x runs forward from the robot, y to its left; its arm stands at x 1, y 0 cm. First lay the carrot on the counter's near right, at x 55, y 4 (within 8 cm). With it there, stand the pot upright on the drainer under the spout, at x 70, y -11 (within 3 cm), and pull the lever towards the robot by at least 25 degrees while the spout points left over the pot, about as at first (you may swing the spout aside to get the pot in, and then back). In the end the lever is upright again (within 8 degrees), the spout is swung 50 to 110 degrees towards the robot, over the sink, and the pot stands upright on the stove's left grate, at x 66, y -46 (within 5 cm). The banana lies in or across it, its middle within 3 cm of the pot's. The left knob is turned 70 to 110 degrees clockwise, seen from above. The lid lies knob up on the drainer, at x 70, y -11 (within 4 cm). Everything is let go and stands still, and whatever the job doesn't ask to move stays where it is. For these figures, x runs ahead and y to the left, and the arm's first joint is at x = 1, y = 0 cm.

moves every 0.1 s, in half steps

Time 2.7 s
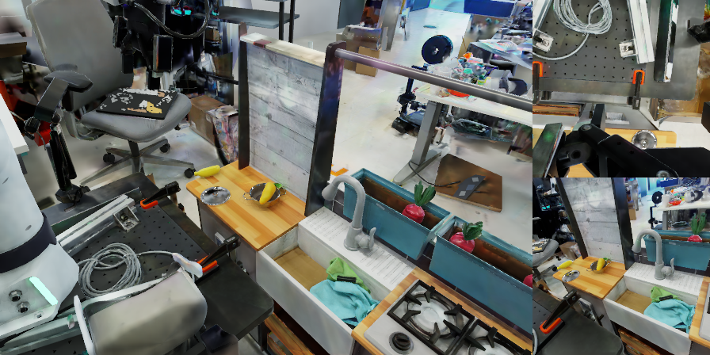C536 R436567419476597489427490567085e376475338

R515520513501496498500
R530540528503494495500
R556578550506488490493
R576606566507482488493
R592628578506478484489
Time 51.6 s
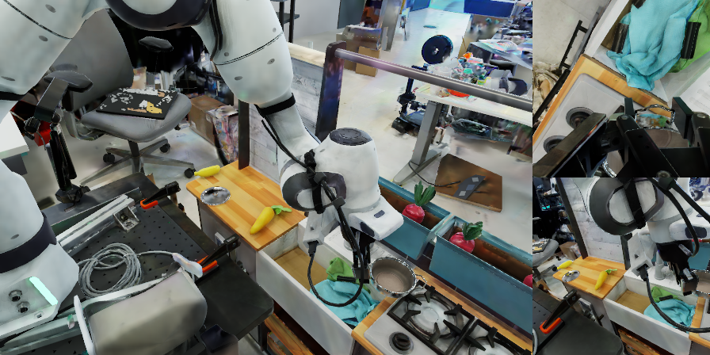C536 R556660379521598495525500597037e463517379

R664550453499532494490
R652564464498520492490
R615578482499512494490
R581584494499508494490
R553574505499506494490
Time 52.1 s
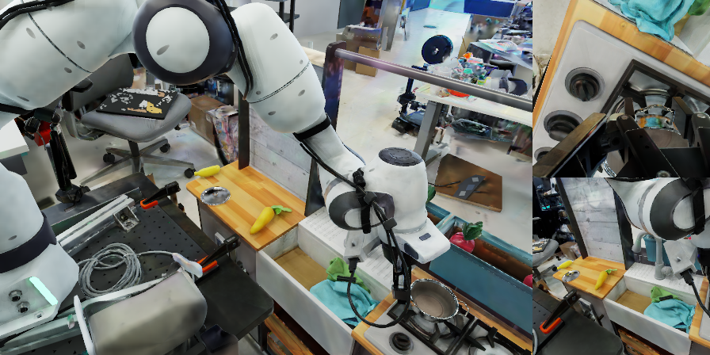C536 R574668371521598492534501594037e470533377

R536558514499506494490
R529538516500506494490
R526522514500506494490
R523514511500506494490
R521510509501506496490
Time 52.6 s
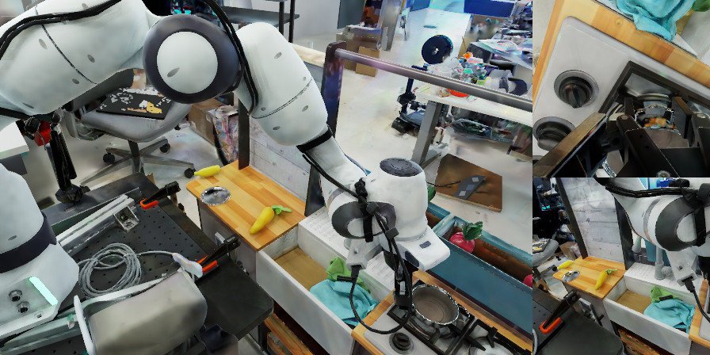C536 R576672372521597491534501594037e471539377

R519512510501506496490
R516514508501506496490
R514514507
R509512504
R507506502
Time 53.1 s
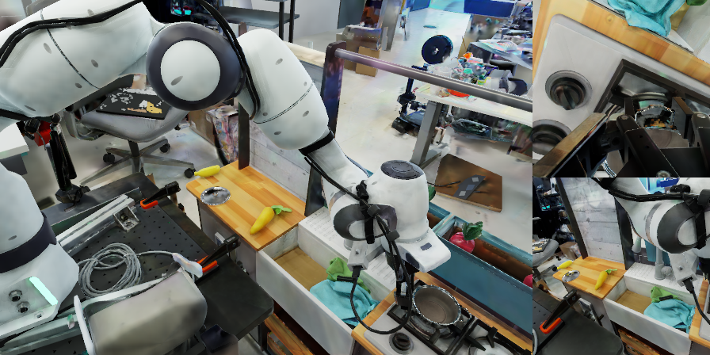C536 R578674373522597492536499593037e471541377

R504500501
hold
hold
R498496499
R498498499
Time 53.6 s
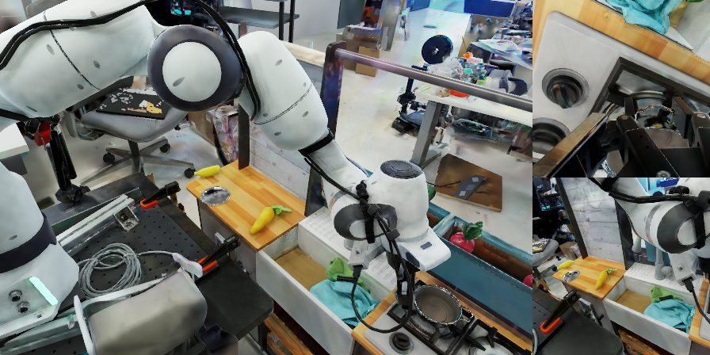C536 R578674373523597491536500593037e471542378

R498498499
R496498499
R496498499
R496498499
R496498499
R496498499
R496498499
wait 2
R498496500
R499496502
R499496502
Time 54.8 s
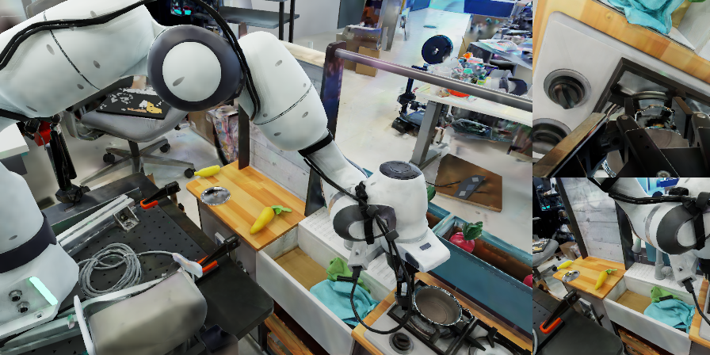C536 R578674373523597491537500593037e471542378

R499496502500498500519
R499496502500498500519
R499498502500498500519
R499498502500498500513
R492476502500498502505
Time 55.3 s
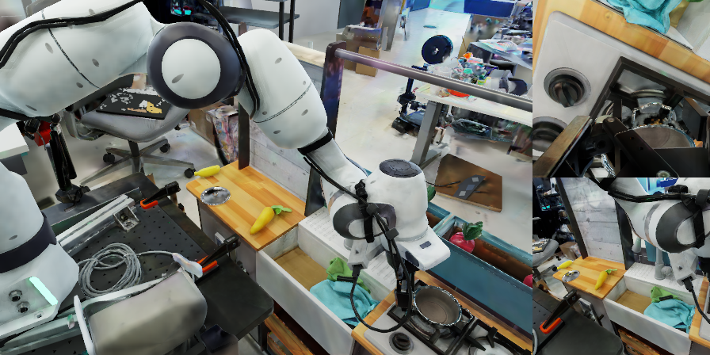C536 R578673373523597491537500593056e471541378

R486454501
R473444466503486514500
R460442430504474526500
R448464391510464539500
R446482367513458546500
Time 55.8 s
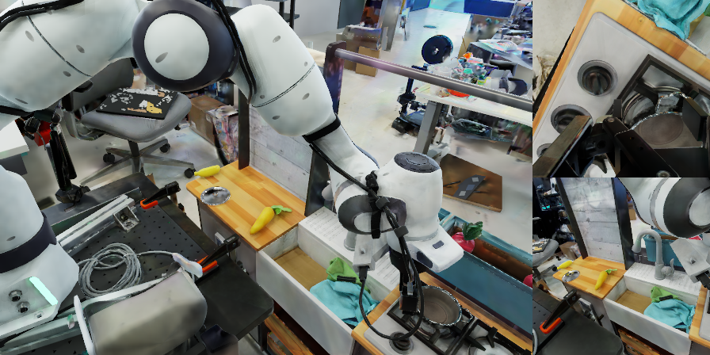C536 R573666364513599494526502596056e471533373

R461522394511466536481
R481556431508476525481
R496574476505484513483
R507584504502490508492
R513574509501492504500
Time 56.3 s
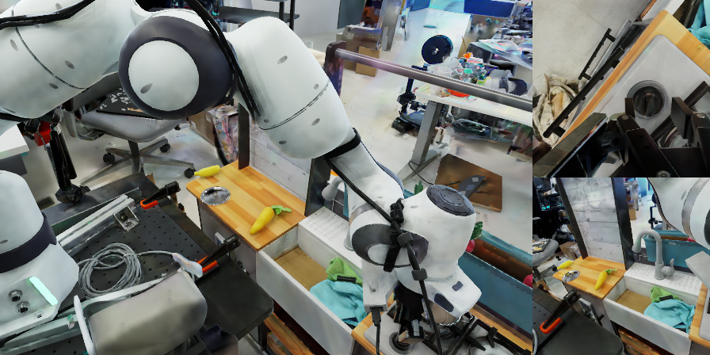C536 R567672353500600500516500599036e473535362

R517558504
R521538495
R523524492
R520516491
R518514489
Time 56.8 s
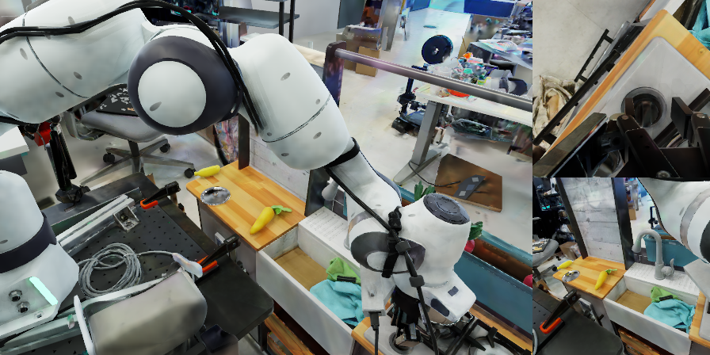C536 R567676354500600500515500599036e474540362

R516516490
R514514490
R517508494
R516498500
R513492503
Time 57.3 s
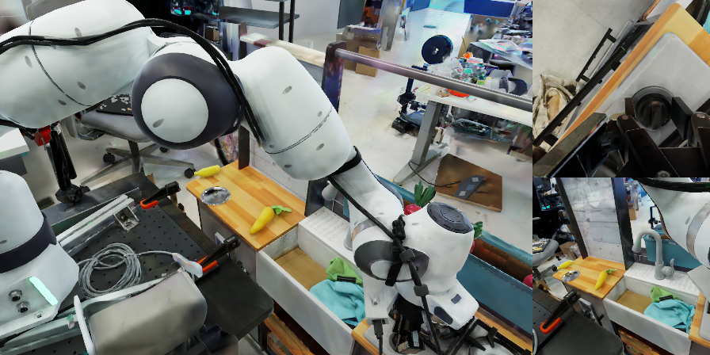C536 R568679352499600500514500599036e475543360

R508490506
R503494505
R499498502
R496500499
R496500499
R496500499
R496500499
R496500499
R496500499
R496500499
R496500499
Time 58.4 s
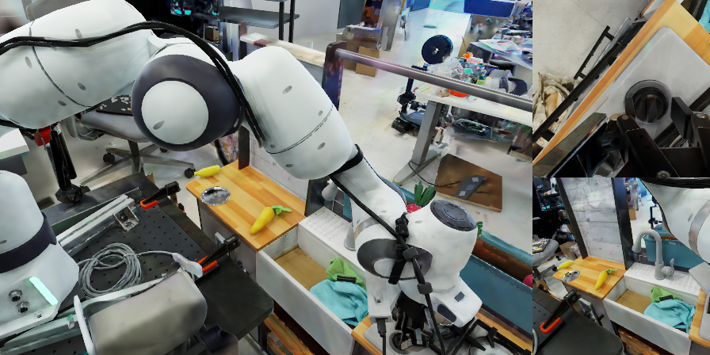C536 R569679353500600500513500599036e475544360

hold
hold
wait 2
R500496500
R500496500500500500464
R500496500500500500464
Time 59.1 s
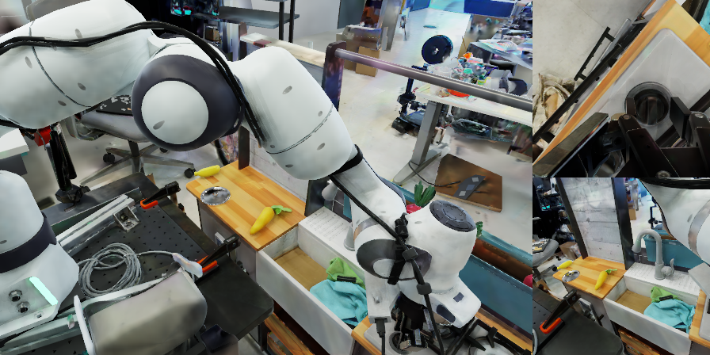C536 R569679353499600500513500599029e475544360

R500496500500500500466
R500496500500500500475
R500496500500500500475
R500496500500500500475
R498498500500530500482
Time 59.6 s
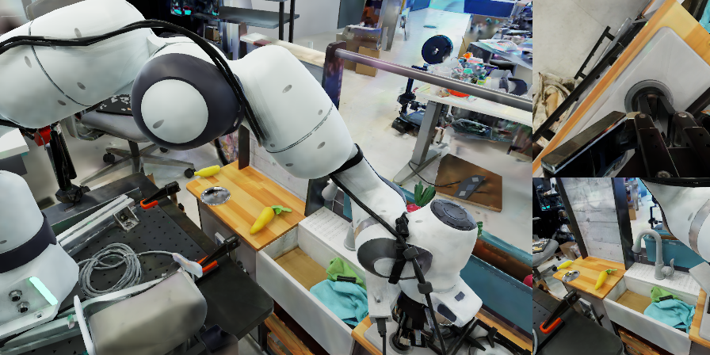C536 R569678353500600500514500599012e475543360

R498500500500560500488
R498500499500590500488
R498498499498604500488
R497498497498610500490
R497498497498612500490
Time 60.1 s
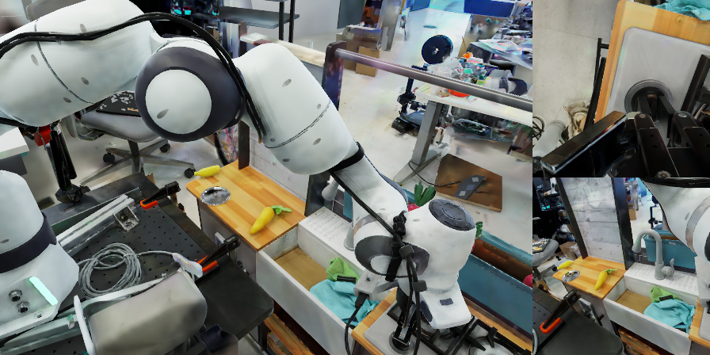C536 R570678354500600501562499578012e474544364

R497498495499614502490
R494498493499614502490
R494498493499614502490
R494498491499614504490
R494498491499604504490
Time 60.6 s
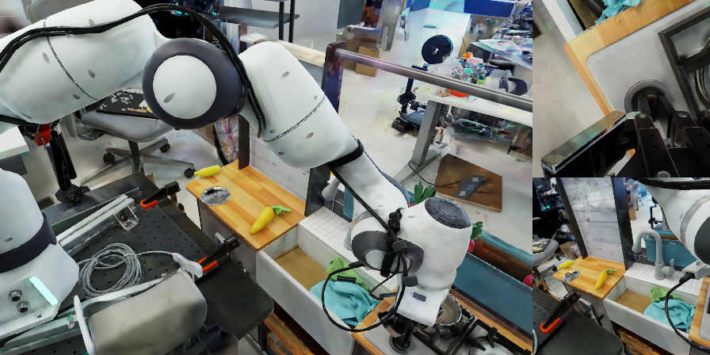C536 R570678354502600500598498520011e474545369

R491498490500594506490
R491498490500564506490
R489498490500538506490
R489498490500520506490
R489498490501512506490
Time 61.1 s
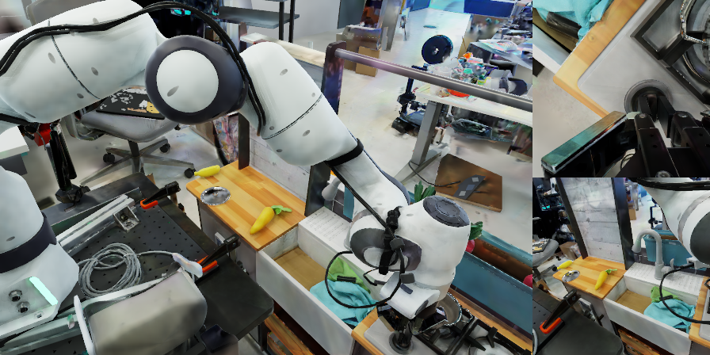C536 R571678354503600500599497490011e473545371

R489498490501508506490
R489498490500506506490
R489498490500506506490
R489498490500506506490
R489496490500506506520
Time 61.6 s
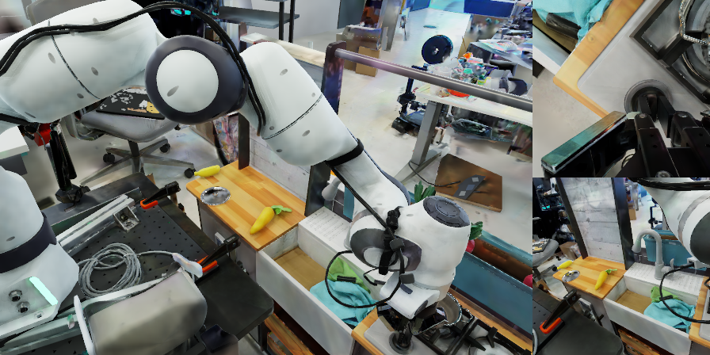C536 R571678354503600500599497489011e473545371

R489496490500506506520
R489496490500506506520
R493498498501506506512
R498472507
R501446512
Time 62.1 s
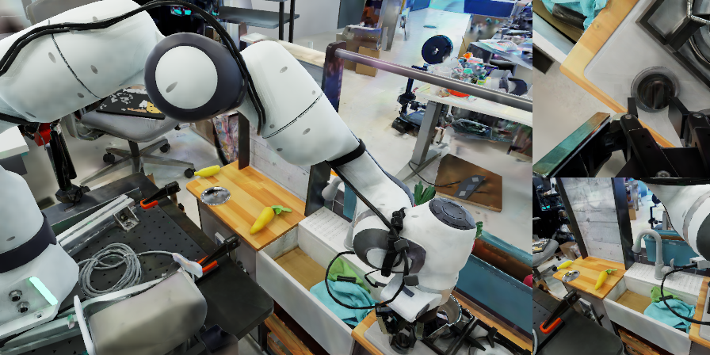C536 R569677351499600499599501487032e473544372

R498412525503480497500
R488388536503460497500
R466388556503426497500
R451396568503402497500
R429422586503384497500
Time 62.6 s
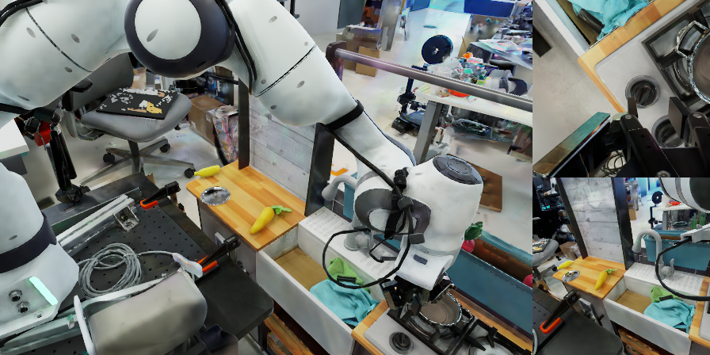C536 R569661357501600500599499513032e470531374

R417444599503376495500
R407466608500372494500
R400480613498372492500
R399484616498370492500
R399486616498370492500
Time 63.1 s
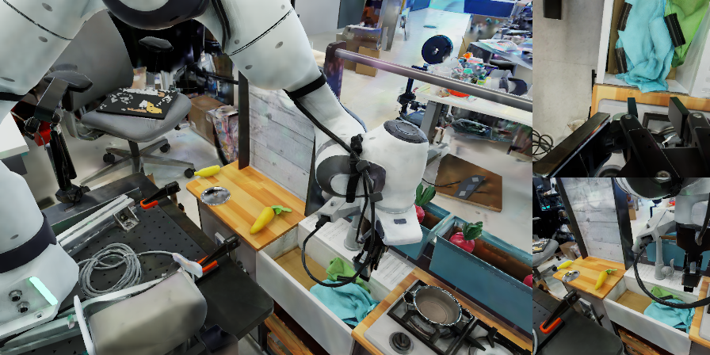C536 R552655380500600502557499582032e462515378

R403482615498370492500
R409480613498370492500
R406480618500370490500
R403480625500372490500
R397482633501388489500
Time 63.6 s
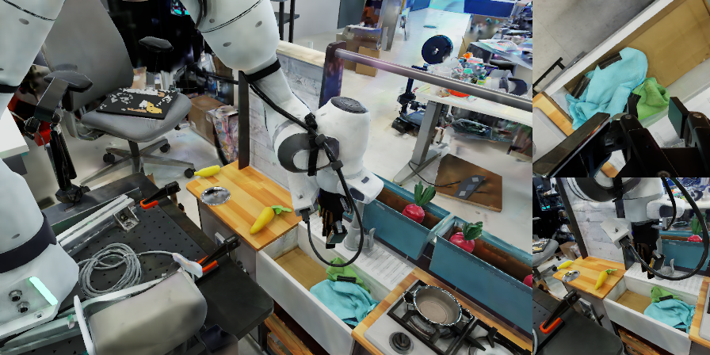C536 R533654402499600501484499599032e455506381

R392482638501402489500
R391484640503430489500
R391486642503450489500
R391486640503468489505
R393488640504480491505
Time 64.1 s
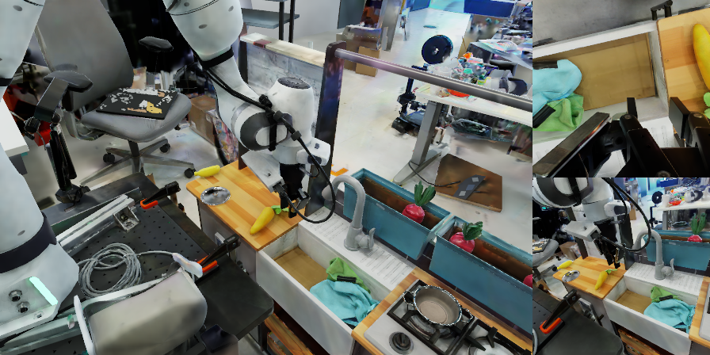C536 R510654428500600501449499586035e446501390

R393488642504488491506
R397488643506492490500
R399490642505494488500
R399492642505496488500
R399492642505496488500
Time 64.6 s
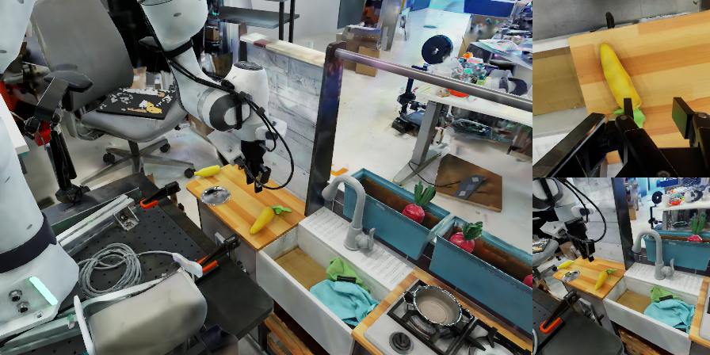C536 R487654454501600502446499584038e435500401

R402494644505496488500
R404496645506496490505
R407498649506496490505
R410504654506496490505
R410510654504496491500
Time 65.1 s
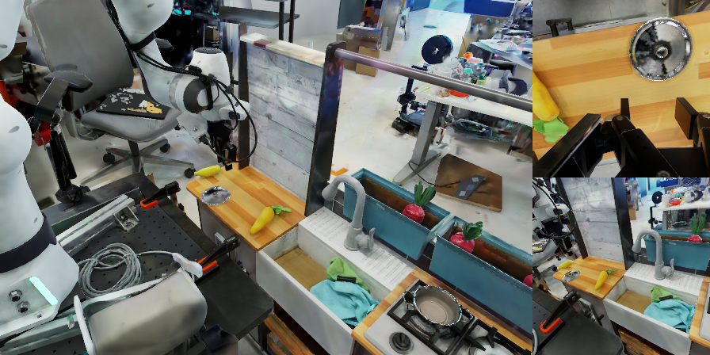C536 R464652478504600505445498584044e422501411

R409514657502496491500
R408516659502496491500
R421524645502496493500
R434532634502496493500
R466542597502496493500
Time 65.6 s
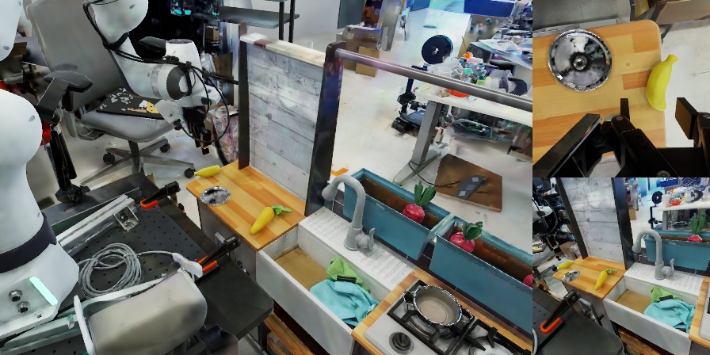C536 R445653500505600505444498583044e411507420

R494546567502496493500
R513540542500498494500
R520528530
R517516529
R511508528
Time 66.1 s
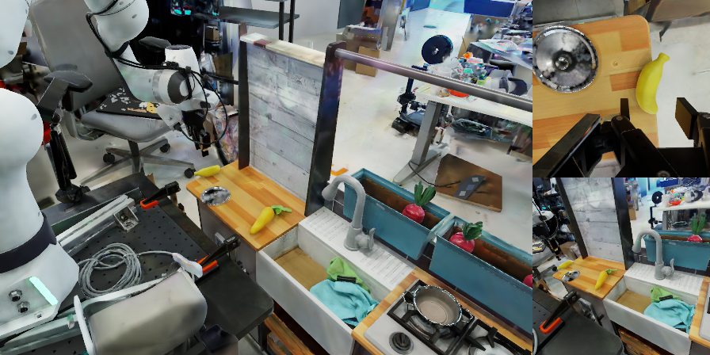C536 R444658505507600505444500583044e410513424

R507504527
R505506521
R503506514
R500506506
hold
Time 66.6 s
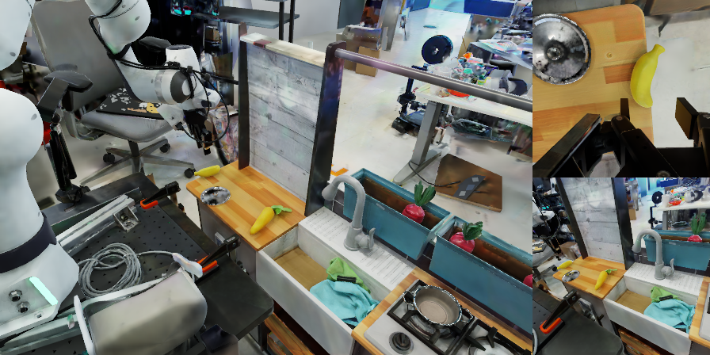C536 R445659508508599506443500582044e410515425

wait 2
R500496498
R500496498
R500496498
R500496498
R500496498
R500496498
R500496498
R500496498
R500496498
R500496498
R500496498
R500498498
R499498496
R499500496
R499500496
R500522498500506502507
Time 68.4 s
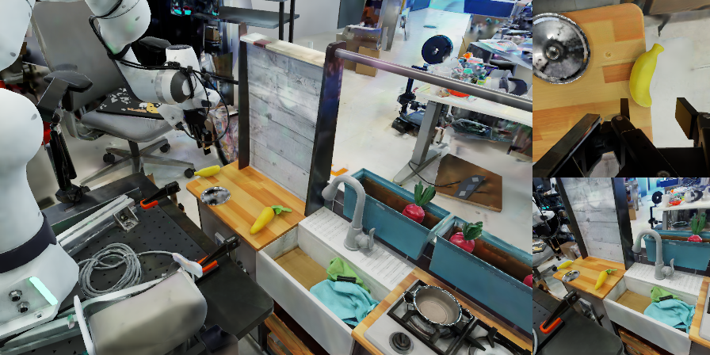C536 R445659509508599506443500582045e410516426

R502542500502514501507
R505570503503524503510
R508592508505528503505
R510590516507524502500
R515590525506520500500
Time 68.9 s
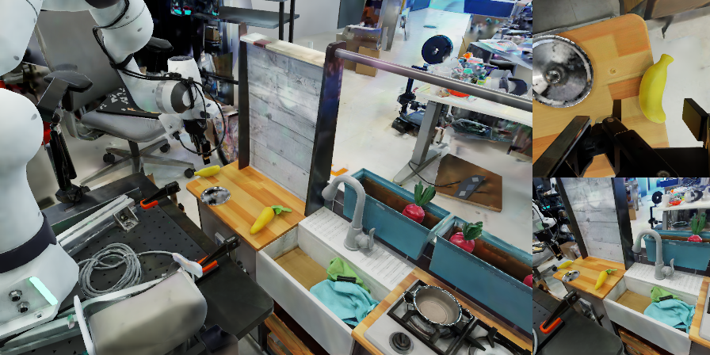C536 R444668506507600504454500589056e410520428

R515580529506516500500
R516572531508512498500
R514560530508510498500
R513554528508506498500
R513548526506504499500
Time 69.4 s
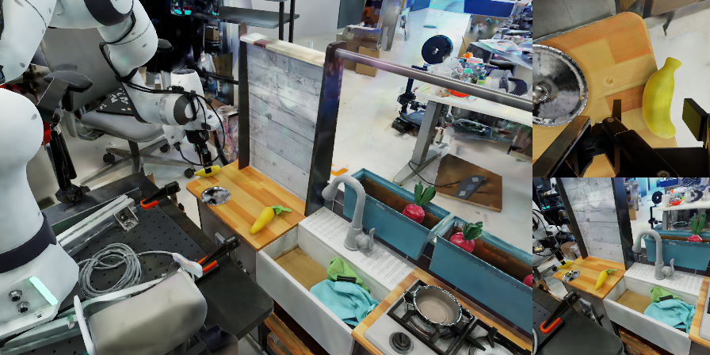C536 R445676507507600504459499591056e411528431

R512542524506504499500
R512540524506502499500
R512540522506502500500
R511536520506502500500
R511536520506502500500
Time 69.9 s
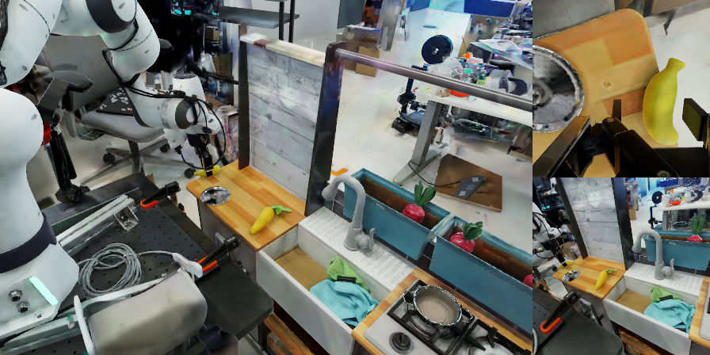C536 R445680507508600504460500592056e411531432

R509534520506502500500
R507530521506502500500
R507526521506502500500
R507524519506502500500
R507522519506502500500
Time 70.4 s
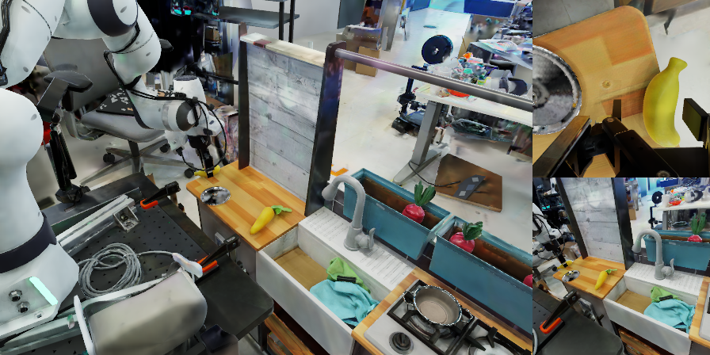C536 R446681508508600504460499592056e411533432

R506522517506502500500
R506520515
R504516509
R501508506
R499502504
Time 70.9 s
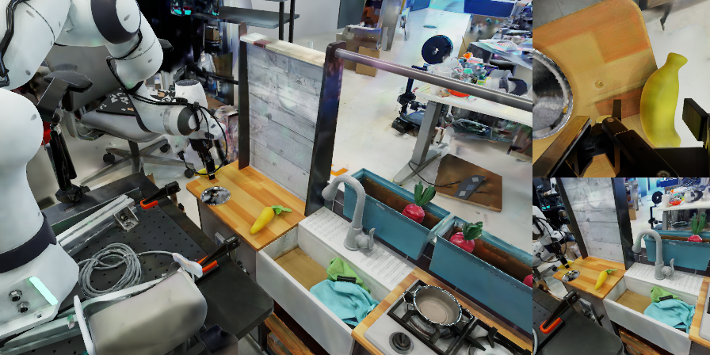C536 R447685510508599506462497592056e412537433

R497496503
R496494501
R496496499
R497496497
R499496494
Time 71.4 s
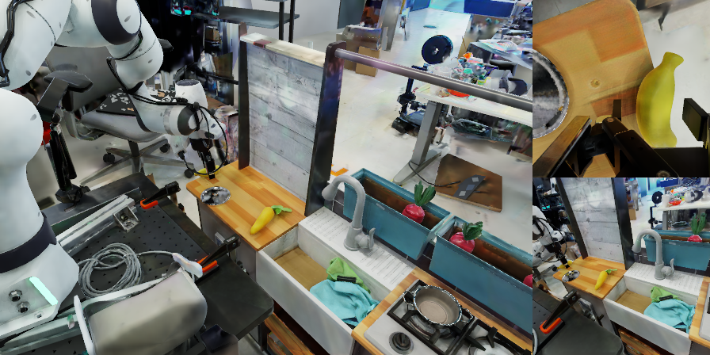C536 R447684511508599507461497592056e412537433

R499496494
R499496496
R497496497
R497496497
R497496497
R499496496
R499496496
R499496496
R499496494
R499498494
R499498494
hold
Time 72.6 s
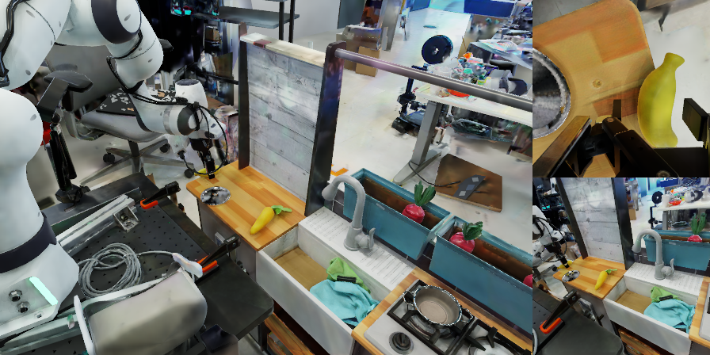C536 R447684510508599507461497592056e412536433

hold
hold
hold
hold
R500500502500500500460
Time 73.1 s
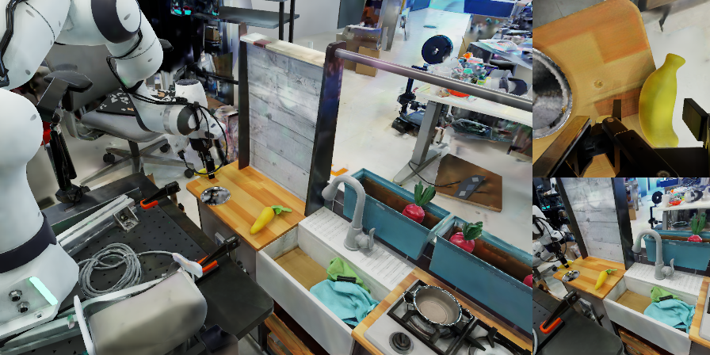C536 R447684510508600507461497592055e412536433

R500500502500500500460
R500500502500500500460
R500500502500500500460
R500500502500500500464
R500500502500500500472
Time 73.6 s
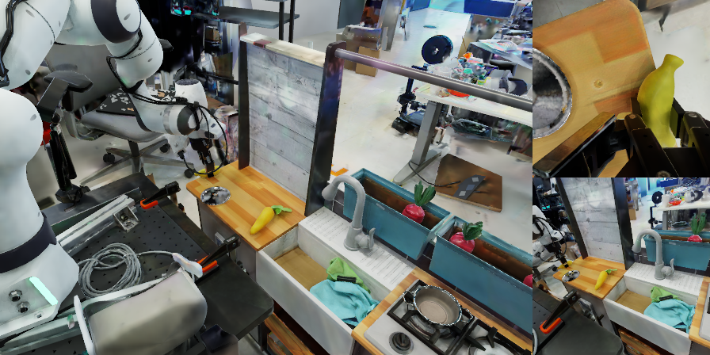C536 R447684510508600507461497592025e412535432

R500500502500500500475
R500500500500500500475
R510478491500500500475
R522456482
R547428455
R567408428
R588402396
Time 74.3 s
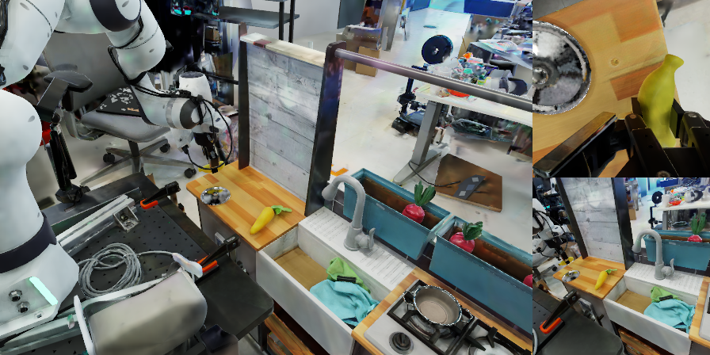C536 R453676506507599507461497592025e415528429

R597402375
R604422355
R607442344
R608460337502502500490
R608470337
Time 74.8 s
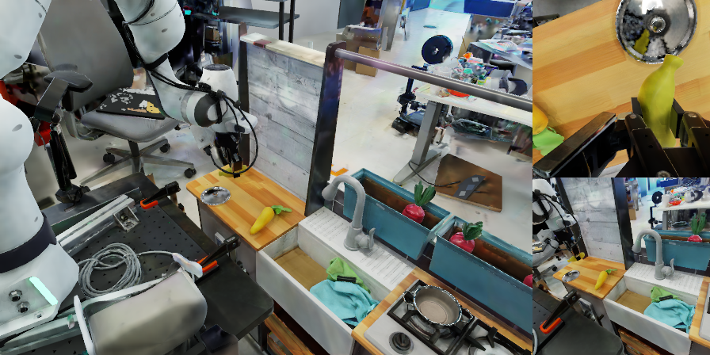C536 R475664480507600504462498593025e426513418

R609474341
R610474345
R611474349505500497490
R613472350505502497490
R614472352505502497490
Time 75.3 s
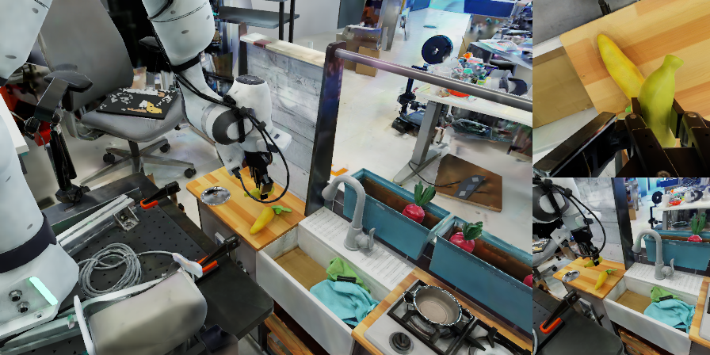C536 R497661449506600505464498593025e440506403

R616474354
R619474355
R621476357503500497490
R626480361503502497490
R632482366
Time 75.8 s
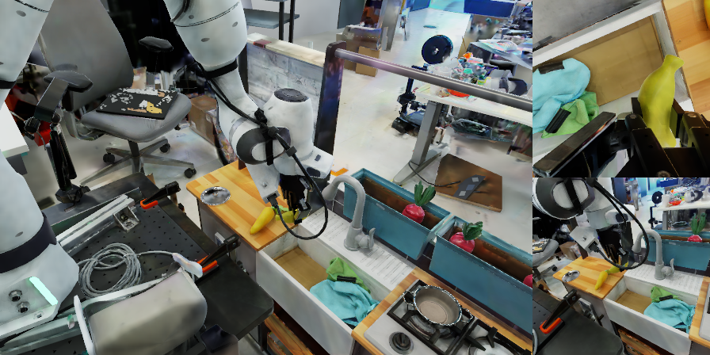C536 R519657420507600506467496594025e451504385

R645486378501502498490
R656490383500504498490
R664498389500504498490
R669508390500504500490
R672516389500506500490
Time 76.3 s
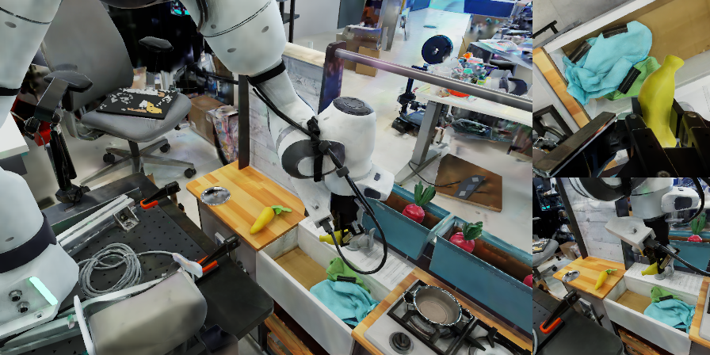C536 R542651398507599507470496595025e458506373

R678520386
R680522385498506499490
R683524382498506499490
R673540393497506497490
R665554401497504497490
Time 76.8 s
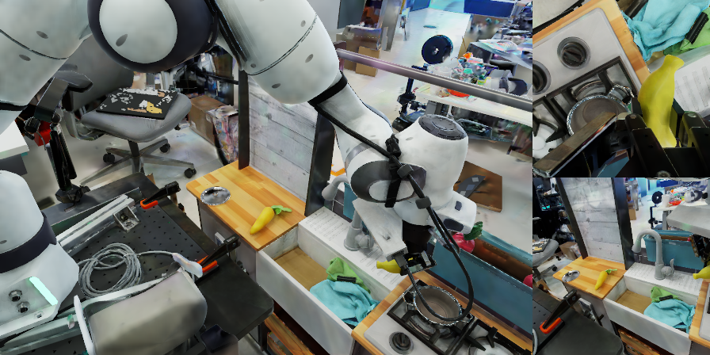C536 R572650374507599508475494597025e468522362

R634582427
R610602452
R578606474495498497490
R555602488493498496490
R540580494493498496490
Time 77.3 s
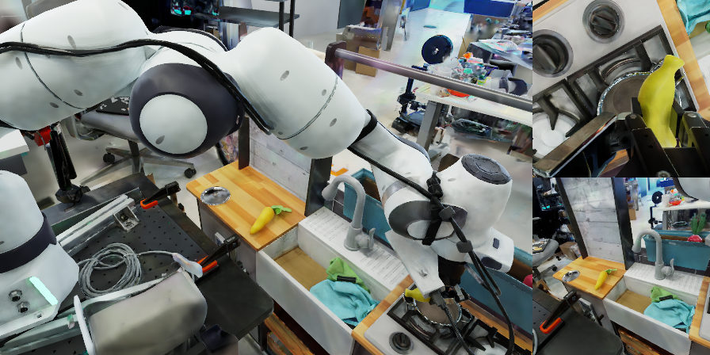C536 R585663367506599509476493597025e475543358

R532560494493498496490
R525538494493498496490
R521524493493498498490
R517518492493498498490
R515516492493498498490
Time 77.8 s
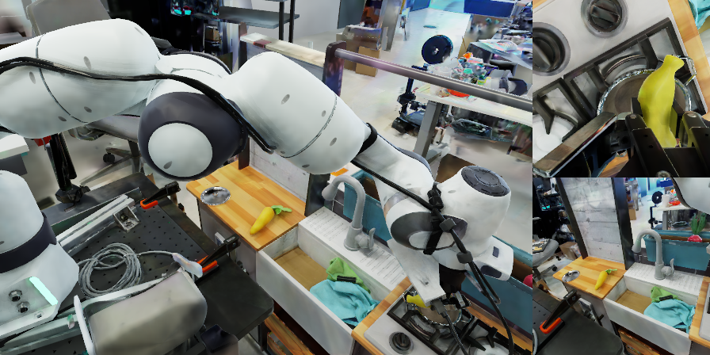C536 R587666367507599509476493597025e475551358

R512518491493498498490
R510520491493498498490
R508518492493500498490
R509512494493500498490
R507504496
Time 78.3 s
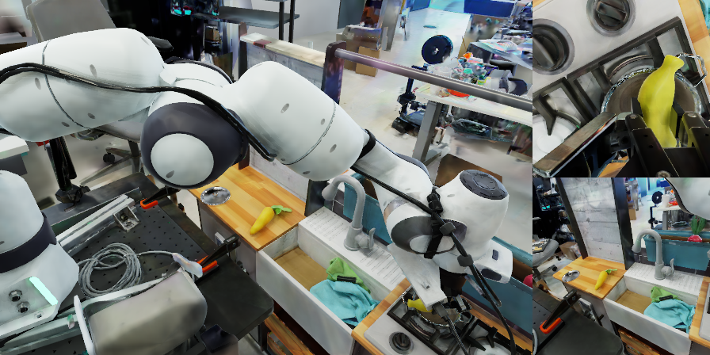C536 R588669366508599507474495596025e475554358

R506498499
hold
hold
hold
hold
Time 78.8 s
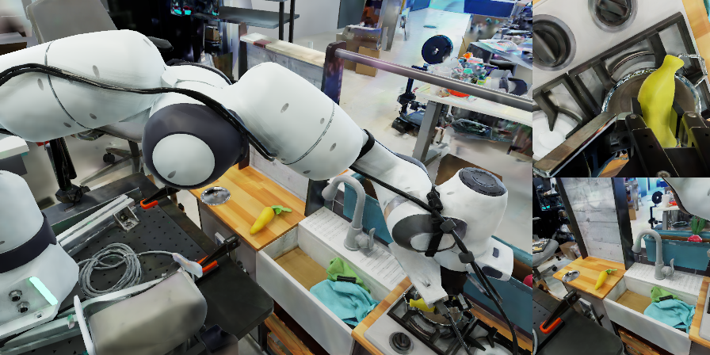C536 R589669366508600505475497597024e475554359

hold
R498500500502500500522
R498500500502500500522
R498500500502500500522
R498500500502500500515
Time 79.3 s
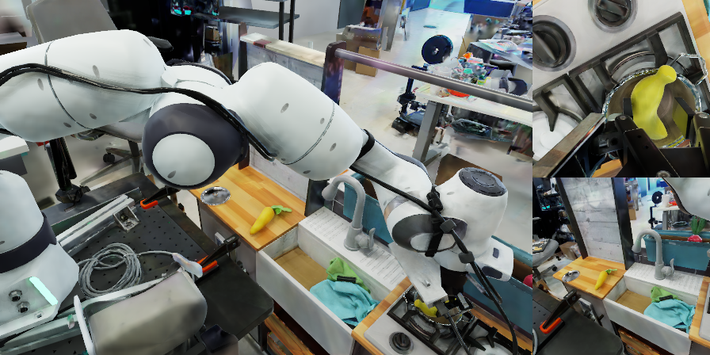C536 R589669366508600505475497597043e475554359

R496472499502500500507
R493446498
R486408501502506501500
R477378508503512503500
R457364533508538506500
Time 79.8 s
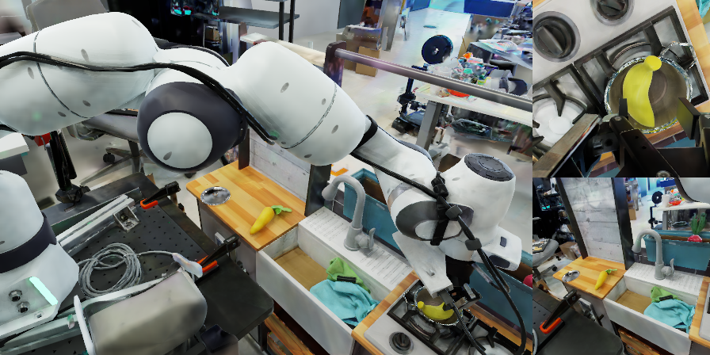C536 R590659367510599505479497598046e475546360

R434364560511560512500
R414378585516580517500
R401390599517590518500
R394400605517594518505
R394404603519598518505
